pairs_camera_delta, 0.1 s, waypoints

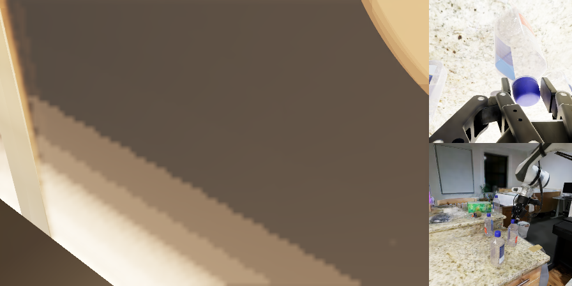R -48 -159 1259, -28 92 29, 65 40 -65, 39. Camera 739, 0 -83 -55

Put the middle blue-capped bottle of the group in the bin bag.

position x=-2 y=+4 z=-2 rotation rx=+0.1 ry=-0.9 rz=+1.6 grip=-39
